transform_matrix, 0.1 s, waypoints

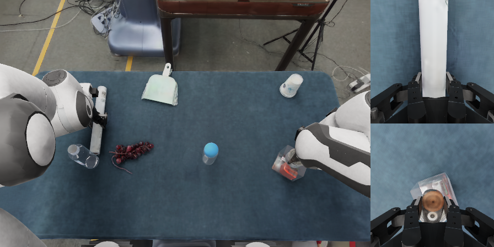R 346 -406 148, 1 0 -100, -78 -63 0, 35. L 496 355 25, 0 0 -100, 6 -100 0, 36. Camera 123 -17 865, 41 1 -91, 1 -100 -1
right matrix: 0.627 -0.779 0.005 0.346 -0.779 -0.627 -0.001 -0.406 0.004 -0.003 -1.000 0.148; gripper: 0.035
left matrix: 0.998 0.062 0.000 0.496 0.062 -0.998 -0.001 0.355 0.000 0.001 -1.000 0.025; gripper: 0.036

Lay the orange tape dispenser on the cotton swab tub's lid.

right matrix: 0.629 -0.777 0.004 0.347 -0.777 -0.629 -0.004 -0.406 0.006 0.000 -1.000 0.149; gripper: 0.065
left matrix: 0.998 0.061 0.000 0.496 0.061 -0.998 -0.001 0.356 0.000 0.001 -1.000 0.025; gripper: 0.065
